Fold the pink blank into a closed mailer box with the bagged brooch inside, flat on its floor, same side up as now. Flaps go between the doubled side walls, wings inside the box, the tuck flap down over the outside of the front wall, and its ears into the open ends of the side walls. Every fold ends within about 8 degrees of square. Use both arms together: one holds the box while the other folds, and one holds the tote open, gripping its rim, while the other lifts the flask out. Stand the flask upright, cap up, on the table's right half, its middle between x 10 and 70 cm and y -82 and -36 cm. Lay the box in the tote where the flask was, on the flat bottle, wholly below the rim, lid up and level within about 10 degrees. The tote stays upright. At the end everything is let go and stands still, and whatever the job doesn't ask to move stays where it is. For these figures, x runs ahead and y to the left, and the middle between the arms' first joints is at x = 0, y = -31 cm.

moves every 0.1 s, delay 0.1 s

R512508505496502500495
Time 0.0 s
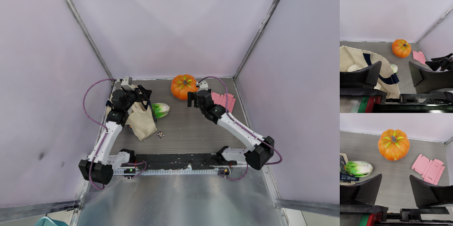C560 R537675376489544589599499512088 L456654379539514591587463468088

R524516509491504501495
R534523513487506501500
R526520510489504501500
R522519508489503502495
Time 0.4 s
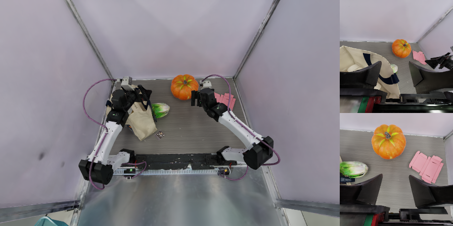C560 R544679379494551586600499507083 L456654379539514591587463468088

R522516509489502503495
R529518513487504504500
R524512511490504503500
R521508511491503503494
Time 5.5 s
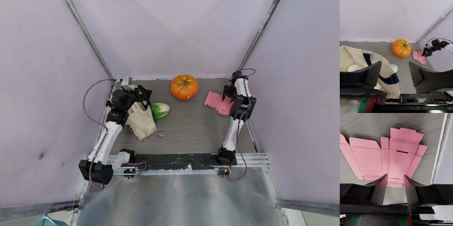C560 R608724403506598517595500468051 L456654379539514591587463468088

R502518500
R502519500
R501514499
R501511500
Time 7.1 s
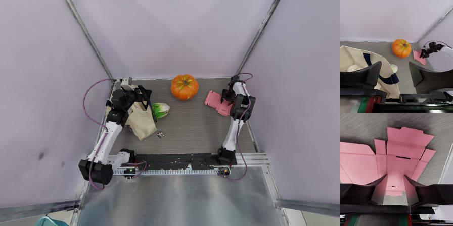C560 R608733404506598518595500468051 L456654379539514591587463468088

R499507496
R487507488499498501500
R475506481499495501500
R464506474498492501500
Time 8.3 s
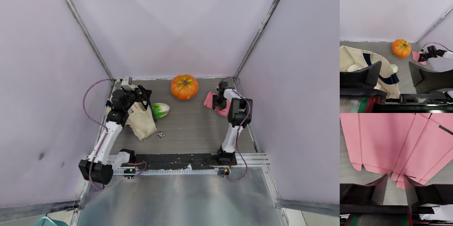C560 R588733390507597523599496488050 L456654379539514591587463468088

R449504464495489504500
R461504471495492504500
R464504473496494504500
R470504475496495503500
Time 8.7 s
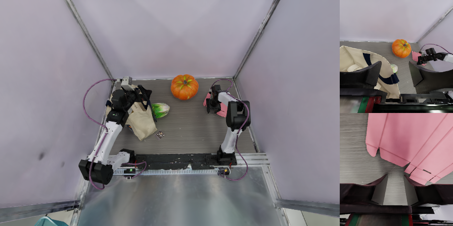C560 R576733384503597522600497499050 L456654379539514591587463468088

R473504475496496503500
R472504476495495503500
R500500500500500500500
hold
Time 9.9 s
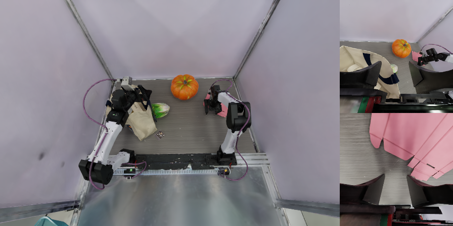C560 R577731380503598519600498497070 L456654379539514591587463468088

R523481498503519501505
R519482499503517501507
R517483499503516500507
R519483499502516500505
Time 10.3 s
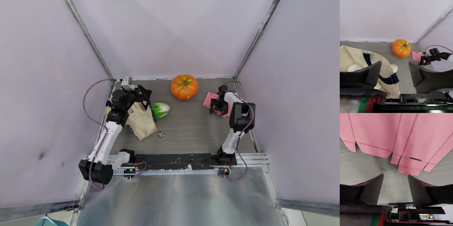C560 R585730378505599516598499478079 L456654379539514591587463468088

R517483499503514500500
R515484500503512499506
R511485502503510499506
R510486502503510499500
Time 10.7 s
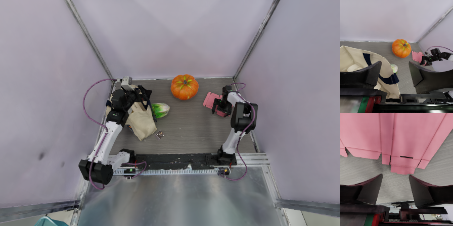C560 R590730377506599515594500467085 L456654379539514591587463468088

R511487502503510499500
R512487502503509499500
R511488502503509498500
R510489502502508498500
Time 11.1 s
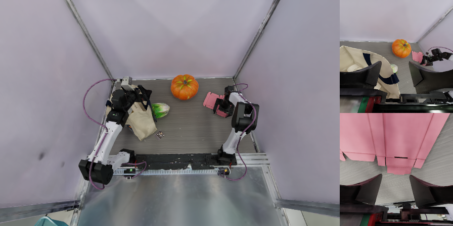C560 R593730376506599514592500460087 L456654379539514591587463468088

R507489502502506498500
R505489503502505498500
R504489503502504498500
R503489503502503498500
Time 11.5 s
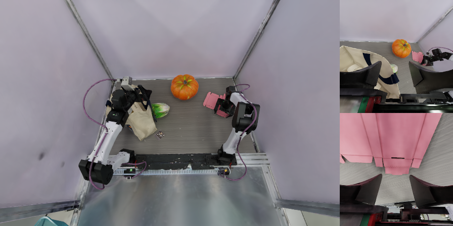C560 R594730376506599514590501457087 L456654379539514591587463468088

R504489503502503498500
R503489503502503498500
R503489503502503498500
R503490503502502498500
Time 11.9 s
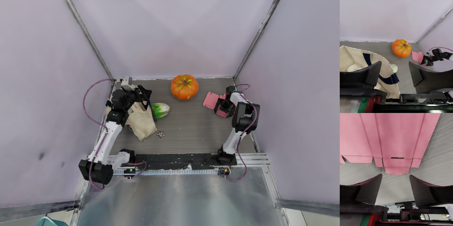C560 R594730376507599514590500456087 L456654379539514591587463468088

R502491502
R501494502
R501497501
hold
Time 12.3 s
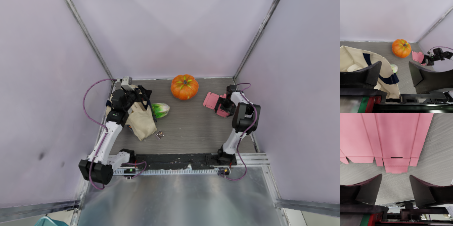C560 R595727377509598516589500454087 L456654379539514591587463468088

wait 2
R500507500
R501511499
R501515499
R501516499
R501519497
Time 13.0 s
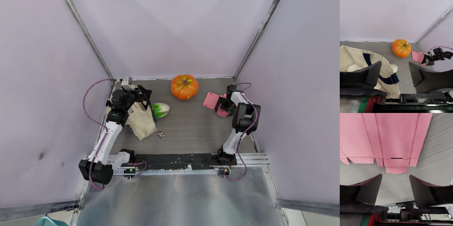C560 R595727378509598517589500454087 L456654379539514591587463468088

R500522495
R499524493
R499525493
R499523493497500501500
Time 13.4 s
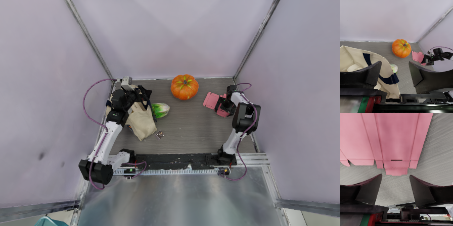C560 R596729378509598519589500454087 L456654379539514591587463468088

R499521494497500501494
R499519494497500501494
R498519493496500501489
R498519492496500501493
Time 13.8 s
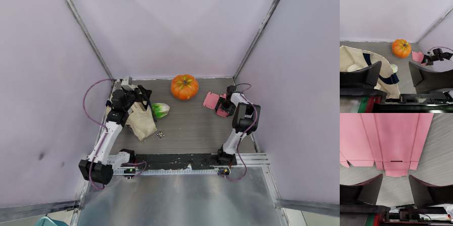C560 R596729379510598520589501453081 L456654379539514591587463468088

R498519492496500501488
R498516492496500501492
R499511496497500501494
R499504499
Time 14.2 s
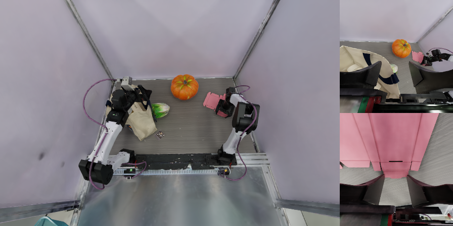C560 R596733376509598516588500453069 L456654379539514591587463468088

R500500501
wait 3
R500500501500500500495
R500500501500500500495
hold
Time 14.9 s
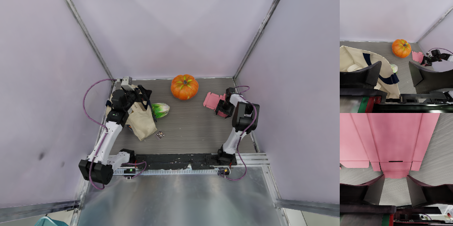C560 R596734376509598516588499453067 L456654379539514591587463468088

R500500501500500500506
hold
R499500501500500500490
hold
hold
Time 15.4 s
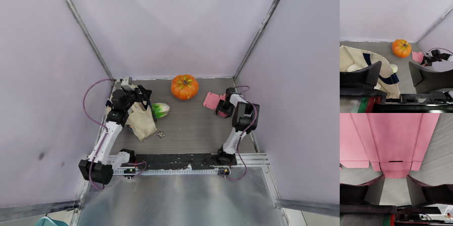C560 R596734376509598516588499453067 L456654379539514591587463468088

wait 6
R499497500
R499494500
R488493490500495500490
R477493480500491500490
R478493478500491500490
R470493470500488501490
R466494467499487501490
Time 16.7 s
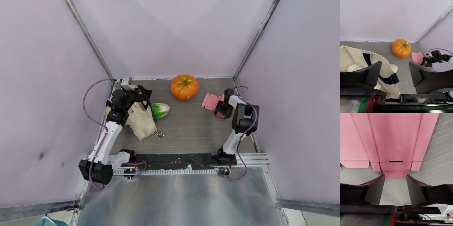C560 R592733373509598517590499456067 L456654379539514591587463468088

R471493471500488501490
R468493470500486501490
R467493470500485501490
R473492474501487501490
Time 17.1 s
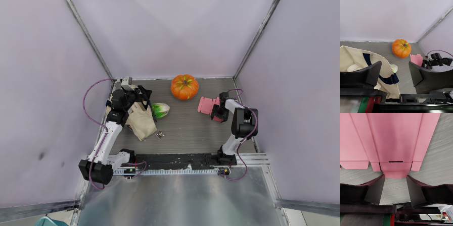C560 R584734365507598516594499465067 L456654379539514591587463468088

R469493472501485501490
R470493472501485501490
R472493474502486501490
R474492478502487501490
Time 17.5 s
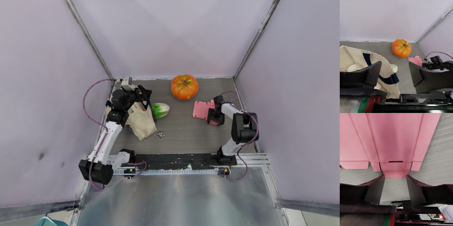C560 R575733357505599516597498477067 L456654379539514591587463468088

R478494480502489501490
R481495481501491501490
R484496483501492501490
R486495486502494501490
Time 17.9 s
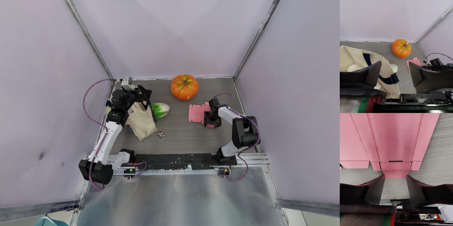C560 R569733352504599517599498487067 L456654379539514591587463468088

R488496487502495501490
R489496488502495501490
R490496490502496501490
R491496491502496501490
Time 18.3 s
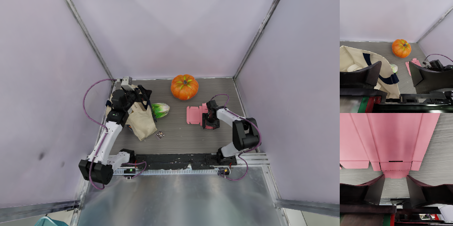C560 R566733349503599517600499491067 L456654379539514591587463468088

R491496490502496501490
R493496492502497501490
R495495494502498501490
R497495496
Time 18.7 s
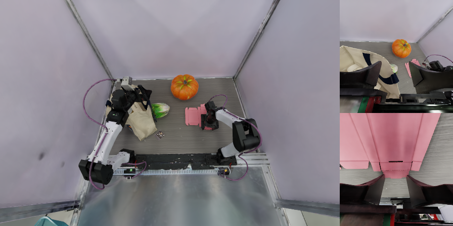C560 R564734348502599516600499494067 L456654379539514591587463468088

R497495496
R497495496
R497495496502498501490
R498496497
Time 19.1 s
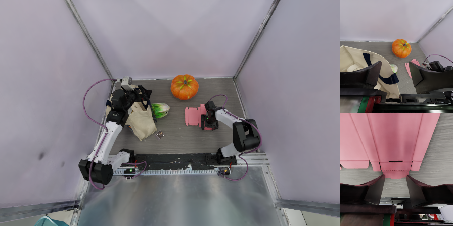C560 R564733347502599517600499494067 L456654379539514591587463468088

R499498497
R500500497
R500501497
hold
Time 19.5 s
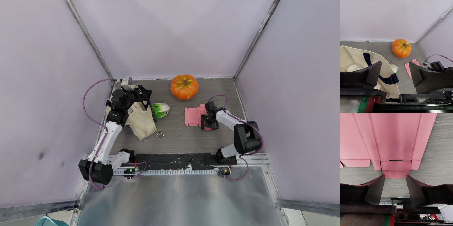C560 R563732347501598519600500495067 L456654379539514591587463468088

hold
hold
R499500499500499500514
R499500499500499500505
hold
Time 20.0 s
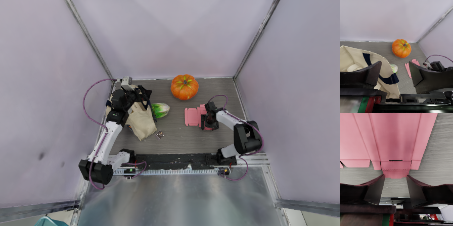C560 R563732347501598519600499495072 L456654379539514591587463468088

R500500500500500500495
hold
hold
hold
R501500500500500500512
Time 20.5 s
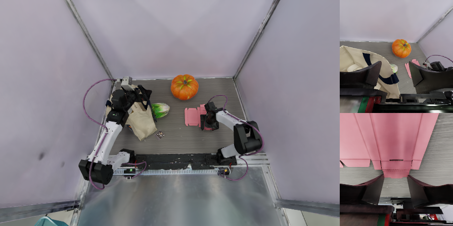C560 R563732346501598519600500495072 L456654379539514591587463468088

R500500500500500500512
R500500500500500500510
hold
hold
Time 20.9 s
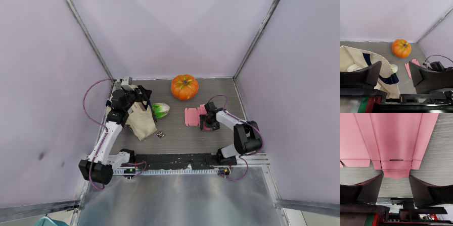C560 R563732346501598519600500495083 L456654379539514591587463468088

hold
R500486500
R499472500
R486466499502497501500
R471464502506494502500
R467472501506493503500
R463479498506494503500
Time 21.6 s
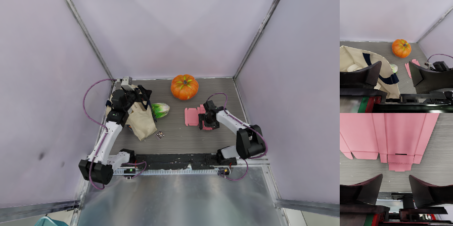C560 R559725345499598520600500502083 L456654379539514591587463468088

R462482500507495503500
R455482501509494503500
R466483506509497502500
R467483509510499503500
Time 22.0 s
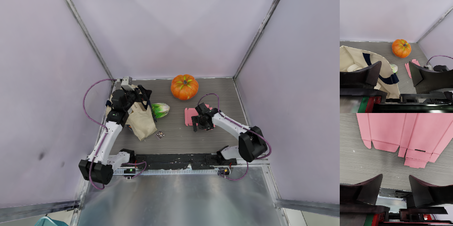C560 R547722340494597522599503515083 L456654379539514591587463468088

R464483511512499503500
R455482510513496504500
R461483512512497504500
R461485514512498505500
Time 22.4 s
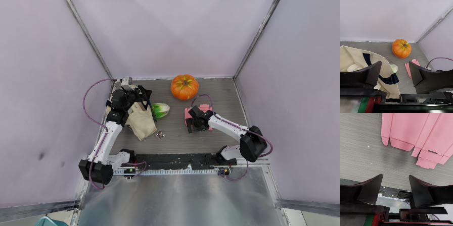C560 R537720337490596527597504524083 L456654379539514591587463468088

R459488514512498504500
R451489512513496504500
R458489512511497504500
R457488513512498505500
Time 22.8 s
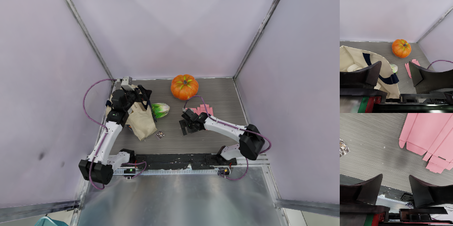C560 R526718336485594531594504533083 L456654379539514591587463468088

R456488514512498506500
R447488512514496506500
R455490511512497506500
R454490512512497506500
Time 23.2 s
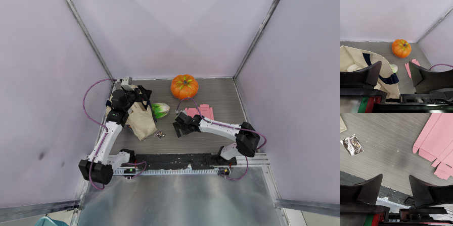C560 R516718334480591536591503541083 L456654379539514591587463468088

R453490513512497507500
R444490511513495507500
R452490511512497507500
R452490511512497507500
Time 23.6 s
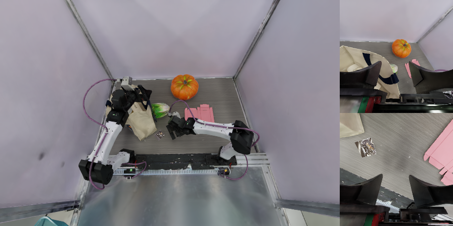C560 R505718333475589539587503549083 L456654379539514591587463468088

R450490511513496508500
R445491510513494508500
R451491509512495507500
R456491511511496507500
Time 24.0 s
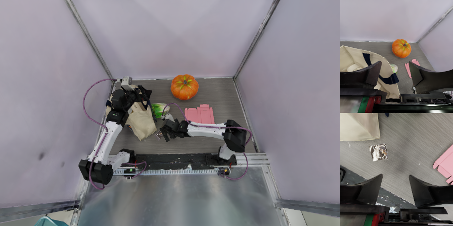C560 R494719331469585542583502556083 L456654379539514591587463468088

R461490512511497507500
R462490512510497506500
R465491510510497506500
R468491510509498506500
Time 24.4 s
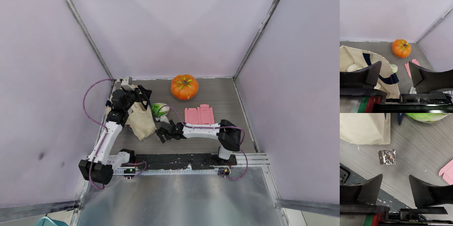C560 R486720331465583544580501560083 L456654379539514591587463468088

R472490511508499506500
R473490511508500505500
R473490511508500505500
R474491510508500505500
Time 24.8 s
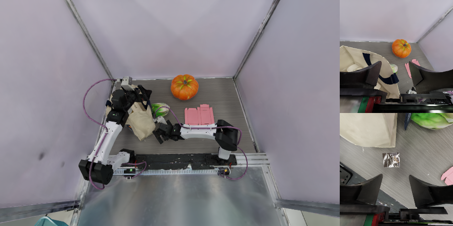C560 R482720331463581545578501563083 L456654379539514591587463468088

R475491509507499505500
R478491510506500505500
R480490511506501505500
R482490510506502505500
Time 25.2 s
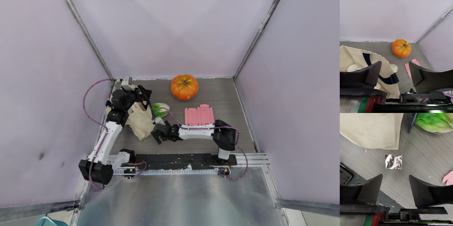C560 R480720330462580546576500565083 L456654379539514591587463468088

R484490510506502505500
R484490510505502505500
R484490510505502505500
R486491509504502504500
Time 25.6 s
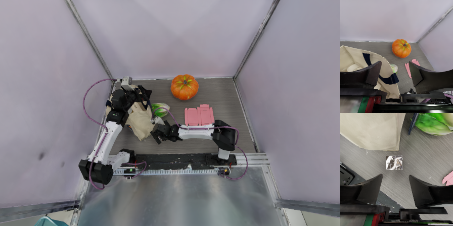C560 R478720331461579547576500565083 L456654379539514591587463468088

R491494506503501503500
R497497503
hold
hold
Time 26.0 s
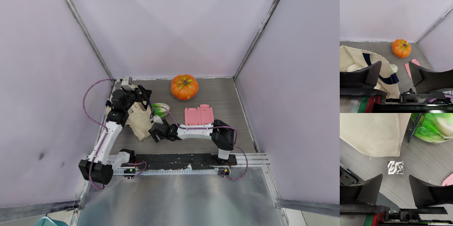C560 R475718333458576550577500564083 L456654379539514591587463468088

R502501499
R502502499
R502502499
R501501499
R502502499
R501501499
R501501499
R501502499
R501501499
R501501499
R501501499
R501501499
R501501499
R501501499
hold
R500514500
R499524501500498500500
R499525501
R498529501
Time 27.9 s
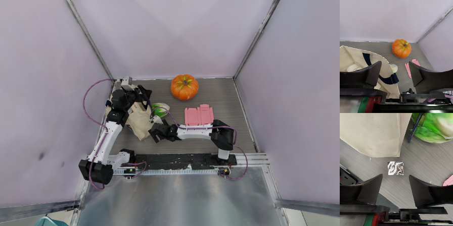C560 R475720333458576550577500564083 L456654379539514591587463468088

R495525502500498501500
R494522503500497502500
R496521503499497501500
R497518502
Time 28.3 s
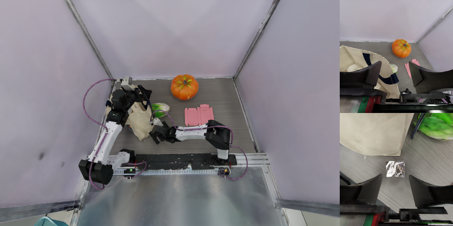C560 R475727333459576550576498565083 L456654379539514591587463468088

R497514502
R498514501
R499514501
R500515501
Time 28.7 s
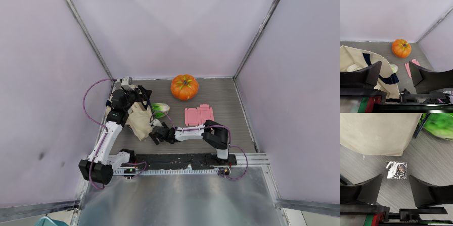C560 R474730333457576549574499567083 L456654379539514591587463468088

R501516501
R501513501
R501510501
R501508501
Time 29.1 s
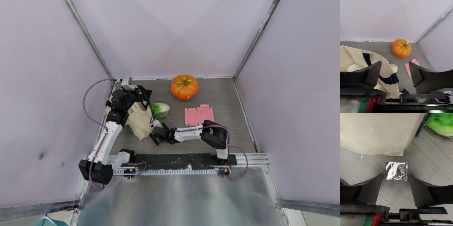C560 R474732333457576549574499567083 L456654379539514591587463468088

R502508500
R503507500
R504507500
R504507500
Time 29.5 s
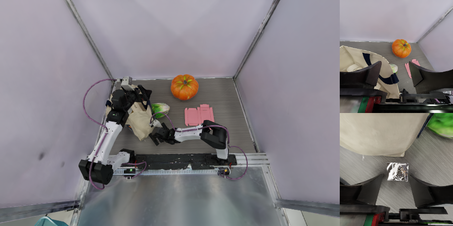C560 R473733333455575549574500567083 L456654379539514591587463468088

R505507500
R505506500499501499486
R505504500499501499486
R505503500499501498472
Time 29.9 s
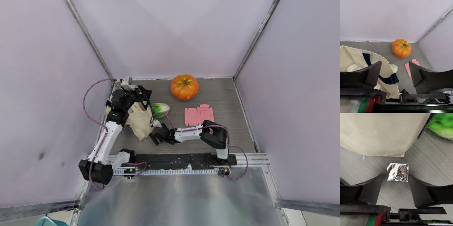C560 R473732333455574549574500568076 L456654379539514591587463468088

R505503498498501498481
R505503497498501498487
R505503497498501498489
R505503497498501498489
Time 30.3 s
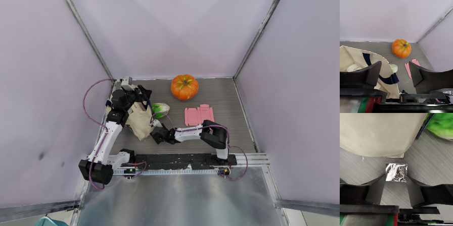C560 R473732334455574549574500568064 L456654379539514591587463468088

R505503497498501498489
R505502497
R505502498
R505502498
R505503497
R505502497
R505502498
R506484496499500499490
R506465495
R519454501500497500490
R529444508501493502490
R532446518503489506490
R535456521504487506490
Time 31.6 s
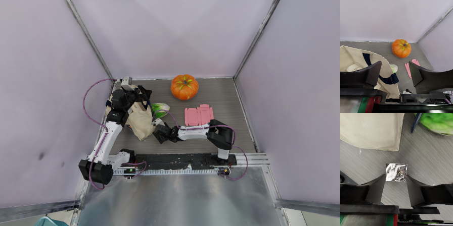C560 R481726334457578546573500569064 L456654379539514591587463468088

R534470520504484504490
R520478512504485503490
R519479512504484504490
R520477513505483506490
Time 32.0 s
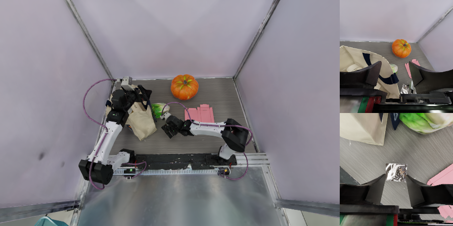C560 R494722340454579541567501574064 L456654379539514591587463468088

R527477517505482506490
R519475517506486507490
R517476516507484507490
R519480514507482506490
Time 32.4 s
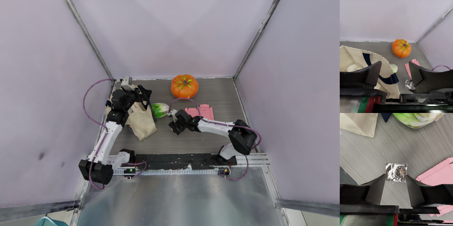C560 R505721345450579535561503579064 L456654379539514591587463468088

R527482516506481506490
R521481516507484506490
R519480514507483506490
R520482512507481505490
